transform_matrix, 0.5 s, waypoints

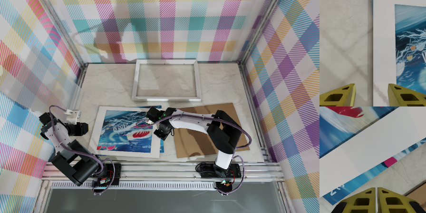R 187 -12 56, 10 12 -99, 83 -56 2, 0. L 206 417 103, 50 -14 -85, -5 -99 13, 34. Camera -167 -23 960, 50 3 -86, 0 -100 -3
right matrix: 0.555 0.826 0.101 0.187 0.817 -0.564 0.121 -0.012 0.157 0.016 -0.988 0.056; gripper: 0.000
left matrix: 0.862 -0.055 0.503 0.206 0.019 -0.990 -0.140 0.417 0.506 0.130 -0.853 0.103; gripper: 0.034

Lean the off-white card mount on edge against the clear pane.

right matrix: 0.528 0.843 0.101 0.187 0.827 -0.538 0.162 0.007 0.191 -0.002 -0.982 0.036
left matrix: 0.896 -0.044 0.441 0.198 0.041 -0.983 -0.182 0.408 0.441 0.181 -0.879 0.053; gripper: 0.035
